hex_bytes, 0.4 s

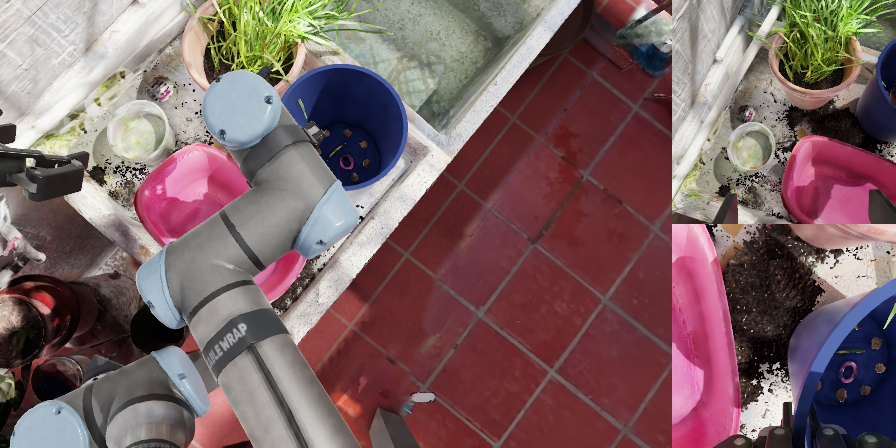R -65 775 216, 9 99 8, 74 -13 66, 11. L -320 549 178, 18 88 45, 93 0 -36, 88. Camera 960, 0 99 16, 100 0 0

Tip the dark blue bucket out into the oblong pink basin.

7EC81A75A7FF80A801FFF800800800800800800000
